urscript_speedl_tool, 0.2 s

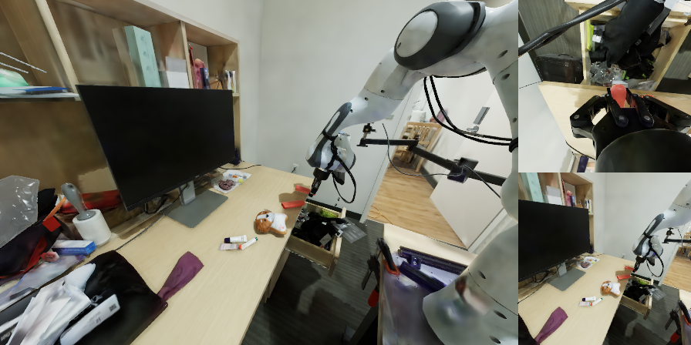R 298 488 748, -14 98 17, -41 10 -91, 35. Camera 520, 2 45 89, 100 -4 0

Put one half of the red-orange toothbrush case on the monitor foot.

speedl(in_tool([-0.001, -0.001, -0.008, 0.00, 0.00, 0.00]), a=5)
rq_move(255)
